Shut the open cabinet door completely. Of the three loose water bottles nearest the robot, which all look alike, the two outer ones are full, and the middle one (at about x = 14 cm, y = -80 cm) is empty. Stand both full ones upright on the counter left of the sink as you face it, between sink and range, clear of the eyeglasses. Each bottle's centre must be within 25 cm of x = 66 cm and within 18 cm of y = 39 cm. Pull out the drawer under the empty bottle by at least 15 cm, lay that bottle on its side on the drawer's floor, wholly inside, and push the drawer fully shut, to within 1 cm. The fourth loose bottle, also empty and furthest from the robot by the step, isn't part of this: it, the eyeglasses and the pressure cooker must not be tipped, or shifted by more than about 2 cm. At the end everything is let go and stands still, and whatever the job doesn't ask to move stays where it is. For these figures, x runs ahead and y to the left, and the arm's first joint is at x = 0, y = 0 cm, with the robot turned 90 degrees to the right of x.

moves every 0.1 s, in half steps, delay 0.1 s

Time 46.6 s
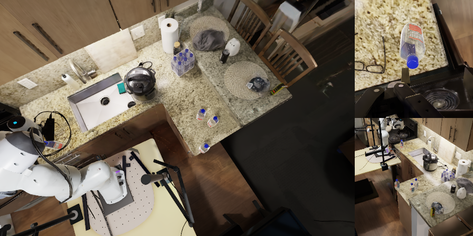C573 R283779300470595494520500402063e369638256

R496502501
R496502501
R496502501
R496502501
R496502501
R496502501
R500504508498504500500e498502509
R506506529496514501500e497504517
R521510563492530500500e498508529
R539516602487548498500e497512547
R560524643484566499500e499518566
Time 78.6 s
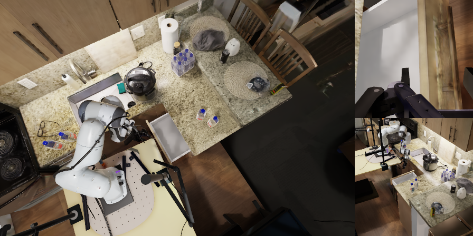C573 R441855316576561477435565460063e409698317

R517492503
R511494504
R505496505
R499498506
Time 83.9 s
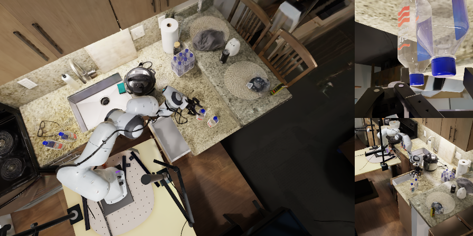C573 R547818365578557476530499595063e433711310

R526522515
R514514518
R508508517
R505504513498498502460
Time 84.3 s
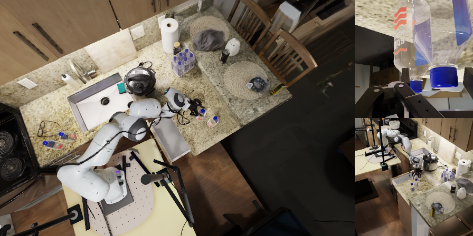C573 R551821366579557477529499596063e435717308

R506504507498498502460
R504504499498500502460
R503504495498500500460
R501502496498502500460
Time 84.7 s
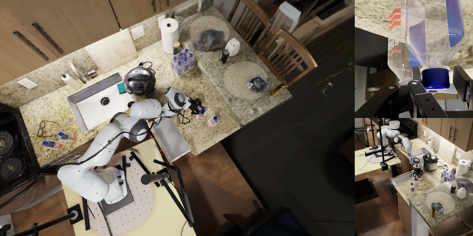C573 R552822367579558478528499596036e436719307

R497500496498502500469
R495480497498502500471
R495460497498502498471
R495430495498500500471
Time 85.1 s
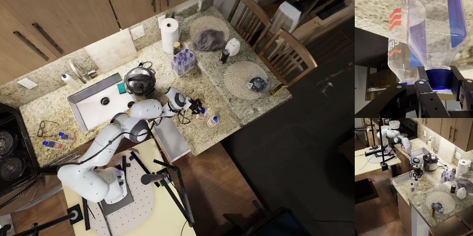C573 R552822367578558478528500596029e437719307

R493400493496498501490
R485408487493496504490
R473428479489492506490
R464454475487490509490
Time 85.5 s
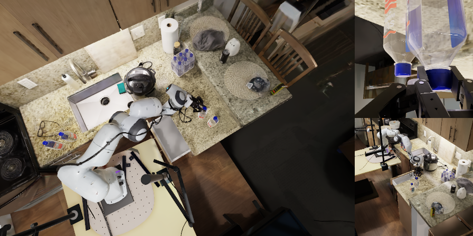C573 R554813369579558478526501596029e436714307

R465476477489490508490
R469486480493492506490
R476486484496494503490
R479486488
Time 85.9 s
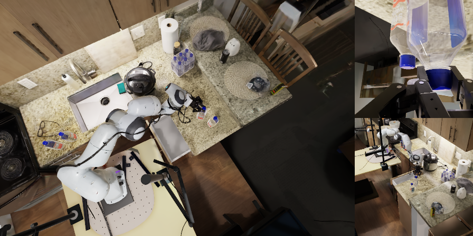C573 R551810367578559477524506597029e435708308

R482484491
R484482493
R485486487
R487494478
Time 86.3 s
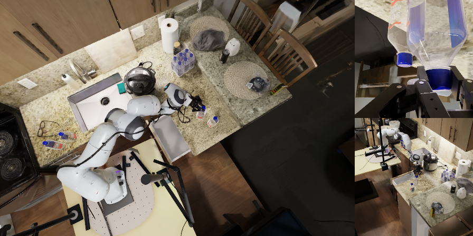C573 R551808369578559479521506598029e434706308

R490508471
R492518471
R498520478
R502514489
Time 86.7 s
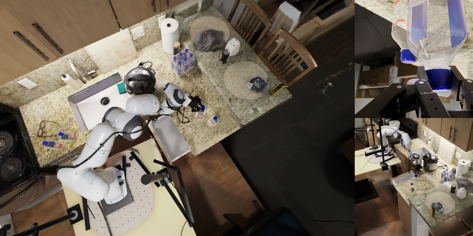C573 R549807366578559479522506597029e434702308

R504506499
R506500507
R506500509
R506500507
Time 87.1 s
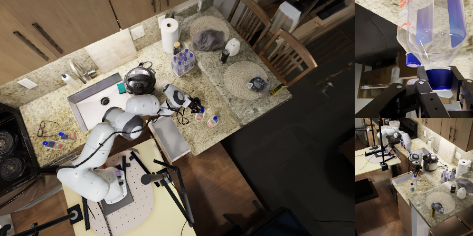C573 R548808365577559478522507597029e433702308

R506502507
R505502505
R505502505
R505504505
R505504503
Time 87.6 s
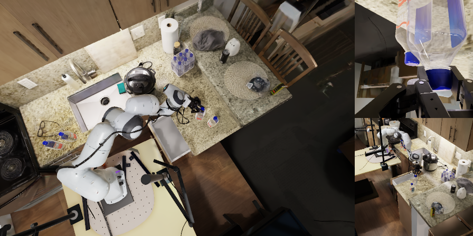C573 R549808365578559478522507597029e433702308

R504506501
R504504499
hold
hold
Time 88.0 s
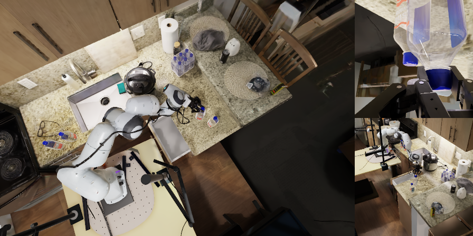C573 R549808366578559479522507597029e433703308

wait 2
R488506492493494507490
R477512486486486511490
R461520479477476519490
R447526472470468524490
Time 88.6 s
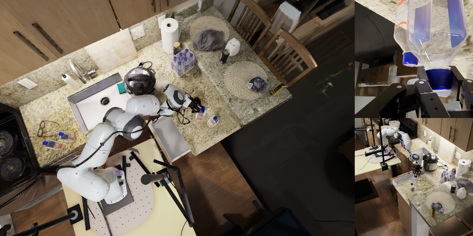C573 R549809365578559479519510598029e434703308

R438524468467462527490
R430518465465460530490
R425514462463460530490
R421512461464458532490
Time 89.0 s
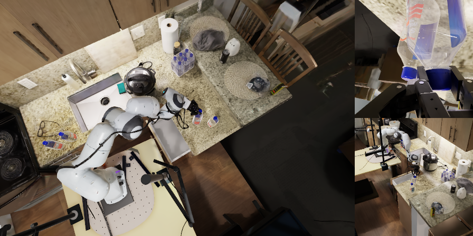C573 R544815362575563482502526597029e433701308

R419512461464458532490
R418512459464458532490
R418512459464458532490
R418512459464458532490
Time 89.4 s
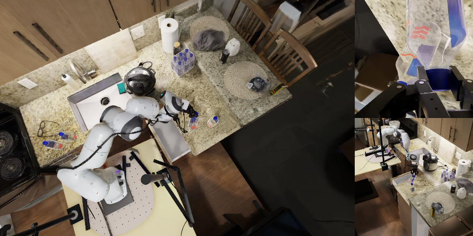C573 R537819358570569484480541589029e434695306

R419512461464456532490
R417510462464456532490
R419510461464456532490
R419510461464456532490
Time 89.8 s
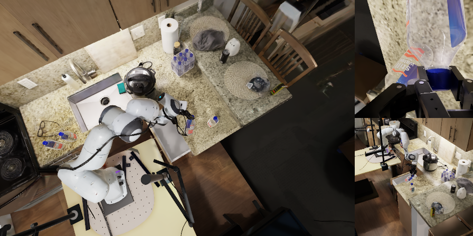C573 R529823353564575483458552574029e435691304

R419510463464456532490
R419508463464458532490
R419508461463458530490
R418508459463458530490
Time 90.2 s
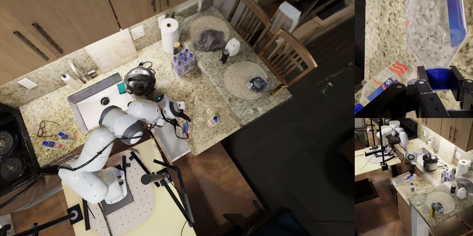C573 R521828350557580482438557554029e437689302

R420506457463460530490
R419506455461460528490
R419504455461460528490
R419504455461460528490
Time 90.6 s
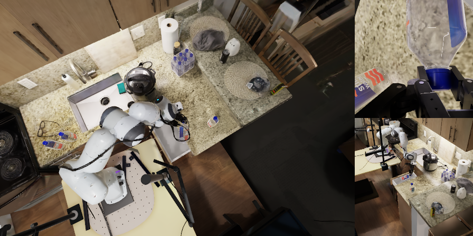C573 R513832345551583479422555530029e438687300

R419504455461460528490
R420504457461462528490
R420502457461462528490
R422502457461460528490
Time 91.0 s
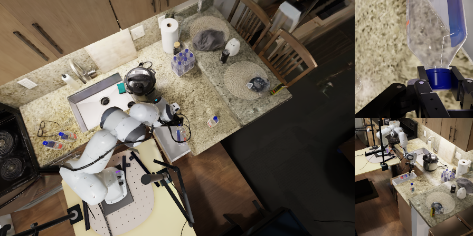C573 R505836341546585474413548505029e439687299

R422504457461460528490
R424504456461460528490
R424506456461460528490
R424510458461460528490
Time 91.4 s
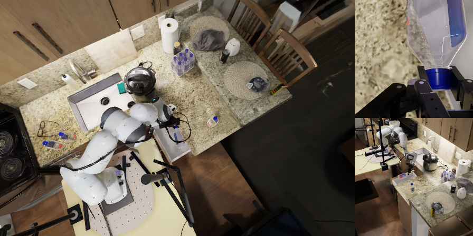C573 R497839336541585467409536480029e439687299

R424522458461460528490
R427536460461460528490
R438560466468470525490
R452578475475478519490
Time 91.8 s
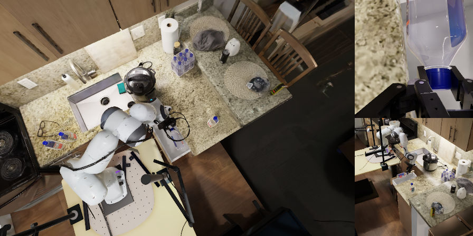C573 R489843331538583460412520457029e439689300

R466590484482484514490
R478576492486488509490
R484578501491492506490
R491580506493494504490
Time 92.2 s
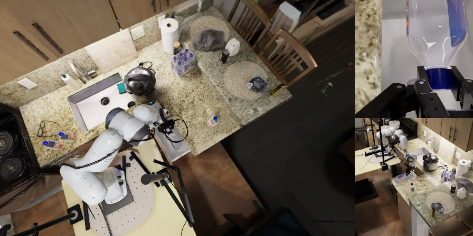C573 R485855328535583456414511451029e441699302

R494588509494494501490
R494574509496494499490
R494580509496494499490
R496580511496494499490
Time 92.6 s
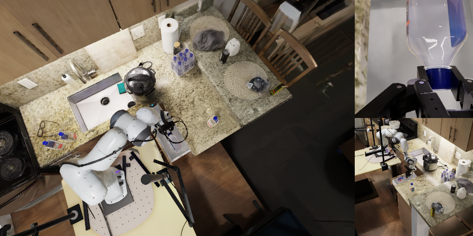C573 R484867327534583455414509450029e442710303

R500578512496494499490
R502574510496494499490
R502554510495494497490
R502544510495494497490
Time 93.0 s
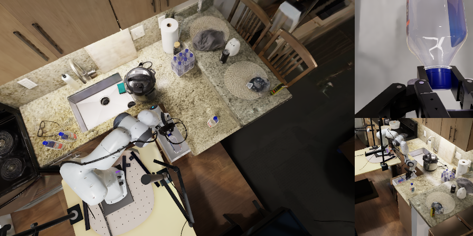C573 R484878328534583455414508450029e441721303

R502534510495494497490
R500528510495494497490
R499522506496494499490
R497520505496494499490
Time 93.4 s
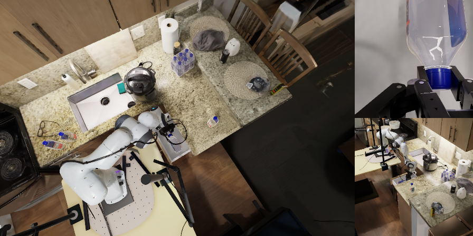C573 R485884328534583456414509450029e441728303

R497516505496494499490
R497516505496494499490
R497516507496494499490
R497512505496496499490
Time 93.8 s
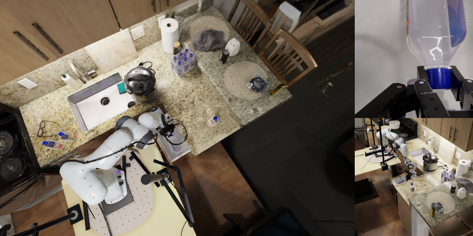C573 R485887328535583456414509450029e440731303

R497506505496496499490
R495500505494496499490
R495498505494496499515
R493496506494496499515
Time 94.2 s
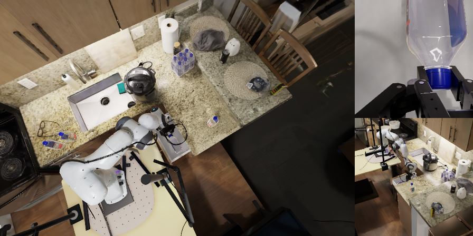C573 R485889328535583456414509450029e440733302

R493498504496496499515
R494498501498498498510
hold
R501500496
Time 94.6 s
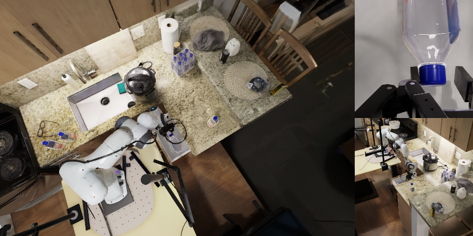C573 R484889330536582455415509448044e439733303

R501500496
hold
hold
hold
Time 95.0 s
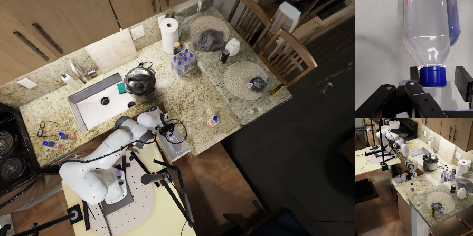C573 R485889329537581455415509448045e438733304

hold
R493470506
R490440510
R483394516
R474354522
R444336505505500495460
R445366493503502493460
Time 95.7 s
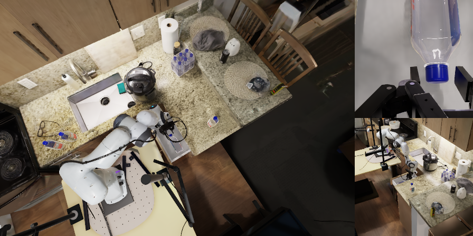C573 R485880333537582456415510448044e439725305

R423372471506500489460
R413410452509498482468
R406438438514498477477
R404460432517498474486
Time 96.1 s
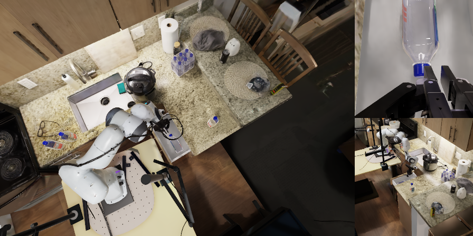C573 R476865332541580457415516449009e435708308

R425470444514498481500
R428474445516498480500
R429476451518498480500
R422478447522496477500
